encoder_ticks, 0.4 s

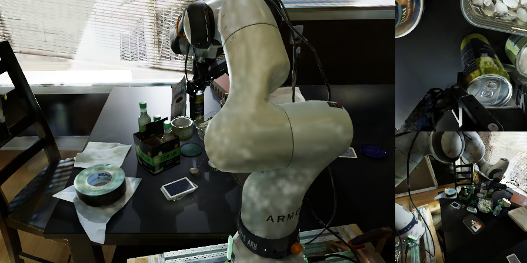R joints 2 55 -5 -73 17 133 -57, 779 3 122, 12 14 -98, -72 69 1, 59. Camera -491 229 772, 83 -15 -53, -18 -98 -1
2068,2671,1991,1221,2240,3565,1401,59

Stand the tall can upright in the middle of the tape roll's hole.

2069,2650,1989,1208,2237,3561,1401,19
